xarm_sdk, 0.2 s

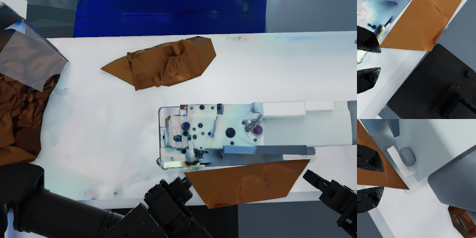R 253 -366 98, 29 0 -96, -48 -86 -14, 28. L 218 -3 54, 1 -13 -99, -63 77 -11, 27. Camera 321 20 862, 11 -3 -99, 0 -100 3
right.set_servo_cartesian([252.6, -365.6, 98.2, -171.6, -14.5, -31.3])
right.set_gripper_position(256)
left.set_servo_cartesian([217.6, -2.9, 54.1, -173.7, -4.0, -140.9])
left.set_gripper_position(250)

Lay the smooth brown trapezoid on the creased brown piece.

right.set_servo_cartesian([250.7, -368.3, 87.7, -173.2, -15.0, -32.0])
right.set_gripper_position(262)
left.set_servo_cartesian([218.4, -13.8, 53.3, -174.2, -3.3, -141.8])
left.set_gripper_position(254)
